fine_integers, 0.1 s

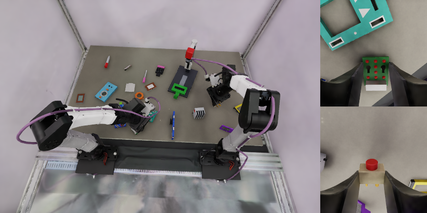R 307 -316 55, 23 12 -97, 53 -85 2, 38. L 156 111 19, 28 -37 -89, -71 -70 7, 44. Camera -192 -1 869, 49 1 -87, 4 -100 2
30659,-31591,5476,-29476,-8440,-3989,3788,15559,11070,1863,26270,-10750,5971,4378

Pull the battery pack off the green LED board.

28938,-31837,3661,-29378,-7975,-3218,2386,16841,11103,1641,26557,-10511,6756,3044
